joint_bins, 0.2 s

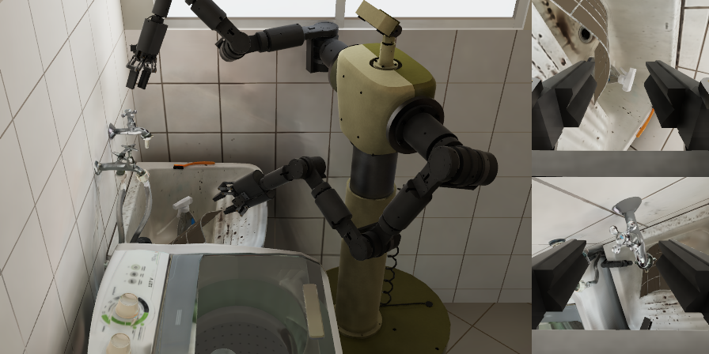R joints -1 94 124 -56 -23 114 22, 646 -340 716, 44 19 -88, -56 -70 -44, 57. L joints -108 -107 161 -93 8 70 -122, 454 -120 376, 48 -59 -65, 49 -43 76, 41. Camera 871 1411 1560, -28 -78 -56, -94 34 0

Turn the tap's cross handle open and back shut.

128 128 128 128 128 128 128 192 119 121 127 119 122 146 128 141
